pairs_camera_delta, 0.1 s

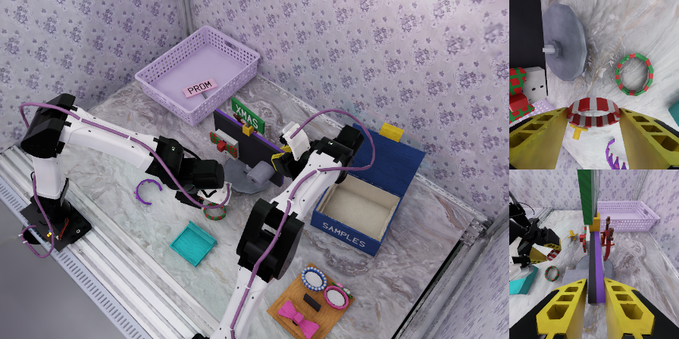R 62 -35 1090, -65 -21 73, 66 -62 42, 19. L -135 44 1161, 22 14 97, -31 95 -7, 61. Camera 1057, -1 -57 -82

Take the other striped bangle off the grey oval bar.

R: position x=+0 y=+0 z=+0 rotation rx=+0.0 ry=+0.0 rz=+0.0 grip=-1 | L: position x=-39 y=+9 z=+19 rotation rx=-10.3 ry=-10.3 rz=+20.8 grip=-3
